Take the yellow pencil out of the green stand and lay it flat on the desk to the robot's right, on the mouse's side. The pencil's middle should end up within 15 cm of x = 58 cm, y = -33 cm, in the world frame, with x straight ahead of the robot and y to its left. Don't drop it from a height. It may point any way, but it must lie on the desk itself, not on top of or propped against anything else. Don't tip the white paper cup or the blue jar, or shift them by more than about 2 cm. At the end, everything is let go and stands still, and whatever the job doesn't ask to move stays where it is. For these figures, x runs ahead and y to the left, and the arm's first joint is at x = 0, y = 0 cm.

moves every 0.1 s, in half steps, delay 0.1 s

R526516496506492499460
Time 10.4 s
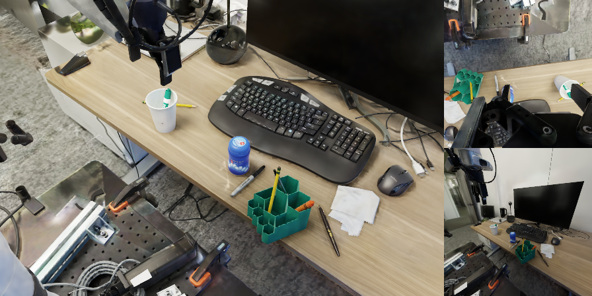C546 R465610403493600506430491571088e407512301

R549532492512484501460
R551532489512484501460
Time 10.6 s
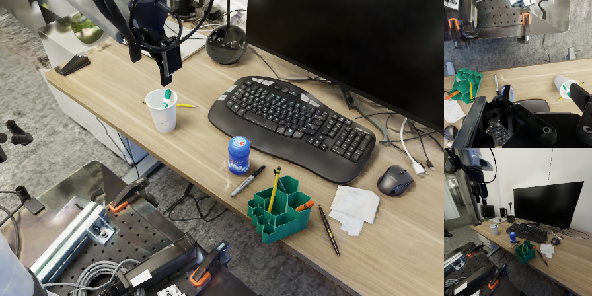C546 R466611402494600507429491570081e407512301

R563542486516480503460
R567544490518478502463
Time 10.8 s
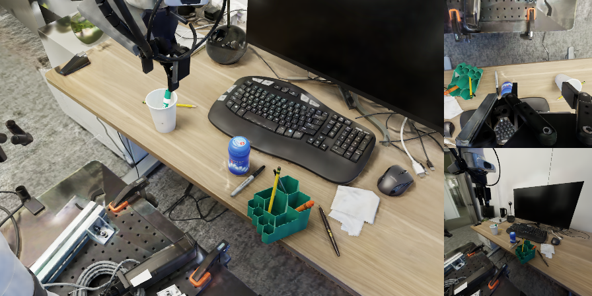C546 R471613401493599510426489566063e408512302

R577548489522474504472
R560538493518480502482
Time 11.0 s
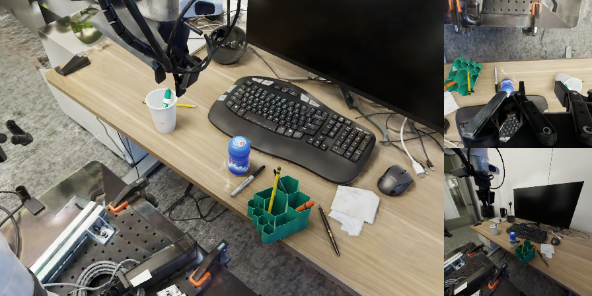C546 R476617400492599514423485562044e411512303

R564540492518478502490
R566542494518476500500
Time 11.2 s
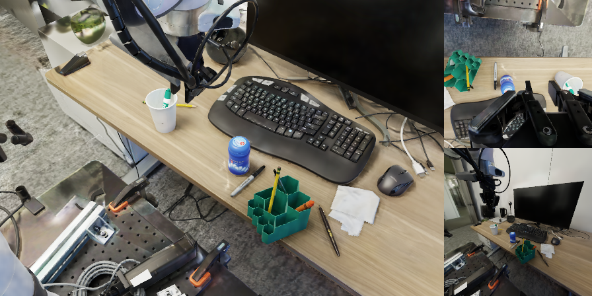C546 R481620399491598518420482557031e413512304

R576546491522472502500
R562538493516480501500
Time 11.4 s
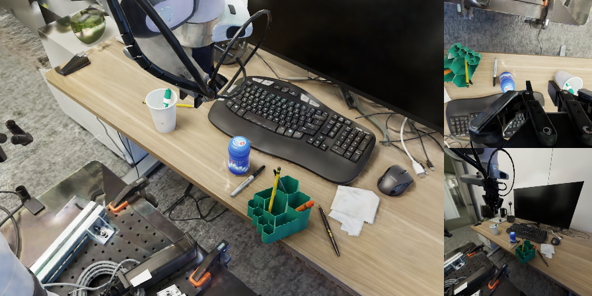C546 R485623398489597521416479551030e416511306

R566540494516478501500
R570540500518476500500
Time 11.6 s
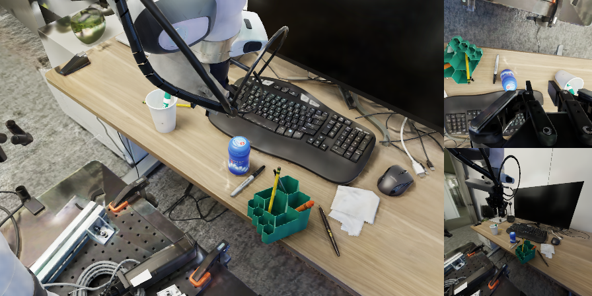C546 R490626396487596525414477546030e419511308

R580542501522472500500
R571534504518480500500
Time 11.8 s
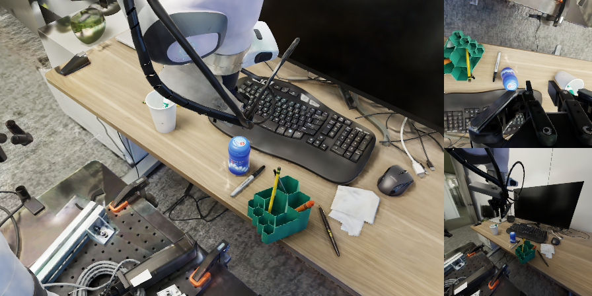C546 R493629395485595528412475540030e422512310

R575538503518478500500
R579540505518476498500
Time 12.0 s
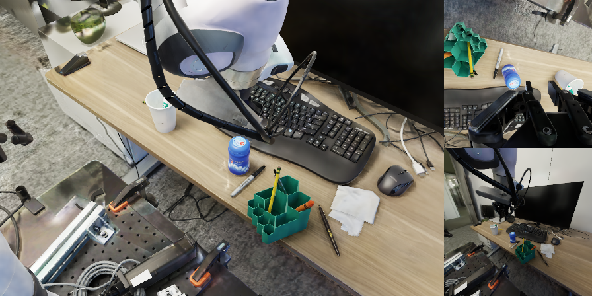C546 R498632394483593532410472534030e425512313

R589544502520472500500
R574536501516478501500
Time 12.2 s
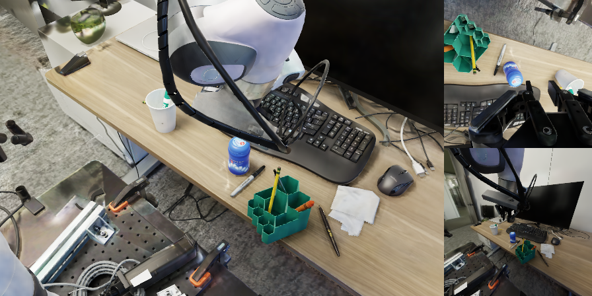C546 R503635394482592535408471528030e429513316

R578538499516478503500
R580540499518476502500
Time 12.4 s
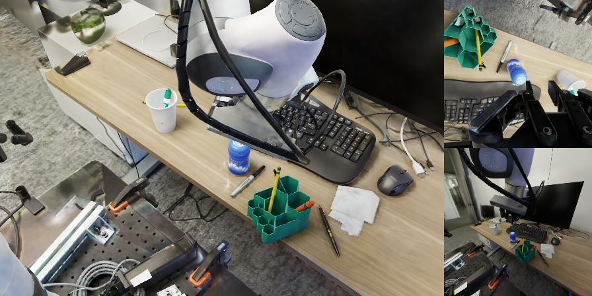C546 R508638393480590538407471522030e434514320

R588544496522472502500
R574534497518478502500
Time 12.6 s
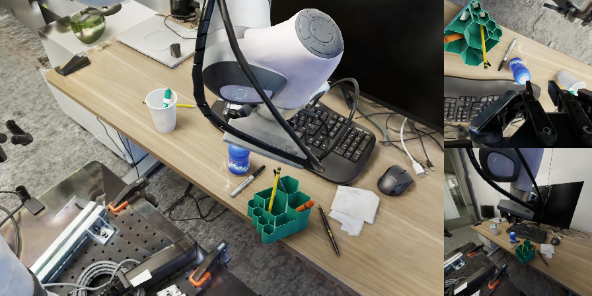C546 R512641393478589540406470515030e438516324

R580538497518476502500
R580538499518474502500
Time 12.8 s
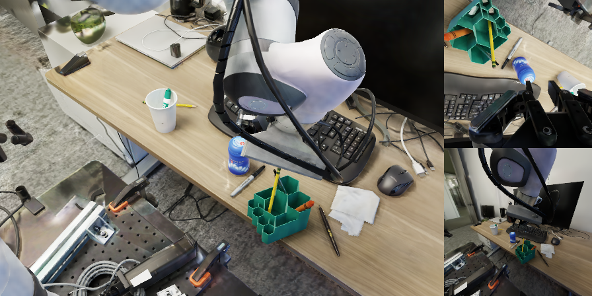C546 R517645391475587543405469509030e443518327

R582538501520474502500
R576536499518478502500
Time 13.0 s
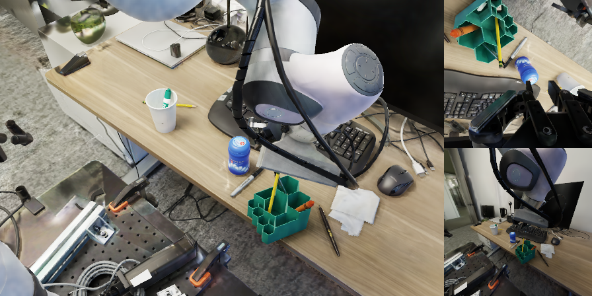C546 R522647390473585545405468502030e448521330

R568532500518480502500
R560526503516482501500
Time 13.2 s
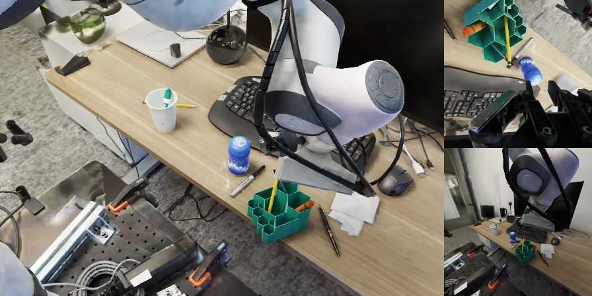C546 R526650389470583546405468497030e453524332

R553520507514484501500
R545514510514486501500
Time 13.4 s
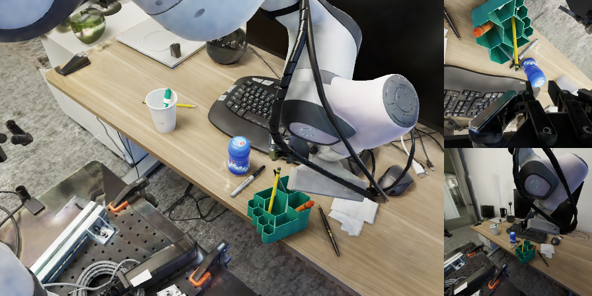C546 R530653388468582547406468492030e457527334

R537510511512488501500
R533506509512490501500
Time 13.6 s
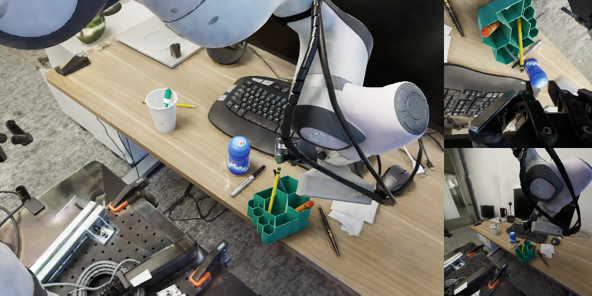C546 R532654388467581548406468489030e460529335

R531504507510492501500
R529502507510492501500
